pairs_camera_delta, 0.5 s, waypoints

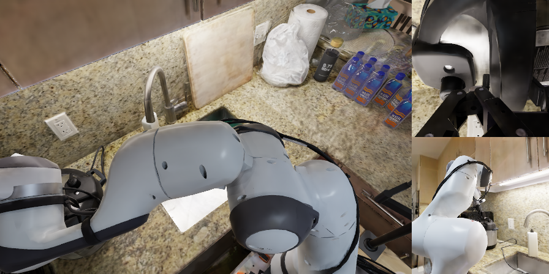R -432 164 659, -15 23 96, -92 32 -22, 43. Camera 889, 0 -59 -80

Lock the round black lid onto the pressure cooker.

position x=+3 y=-13 z=-29 rotation rx=+0.6 ry=-0.4 rz=+1.2 grip=+18
